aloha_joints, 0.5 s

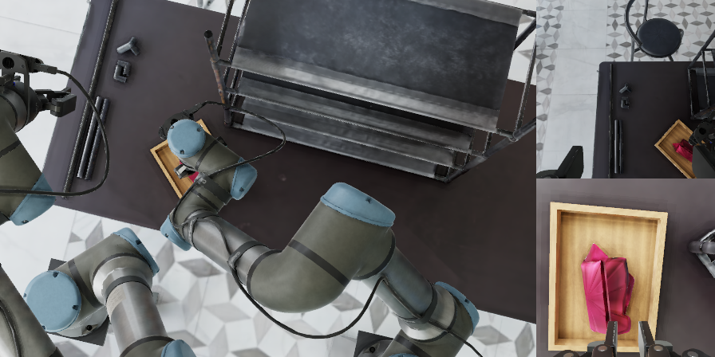R joints -24 -130 -100 -42 88 17, 379 159 122, 4 -4 -100, 75 -66 6, 21. L joints -45 -53 -111 -85 72 41, 371 410 617, 48 1 -88, 0 -100 -1, 88. Camera 91 -62 1993, 15 3 -99, 23 -97 0
[-0.784, -0.924, -1.931, -1.491, 1.250, 0.723, 1.00, -0.413, -2.274, -1.741, -0.734, 1.538, 0.302, 0.24]

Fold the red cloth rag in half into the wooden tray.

[-0.784, -0.924, -1.931, -1.491, 1.250, 0.723, 1.00, -0.403, -2.253, -1.751, -0.745, 1.538, 0.312, 0.24]
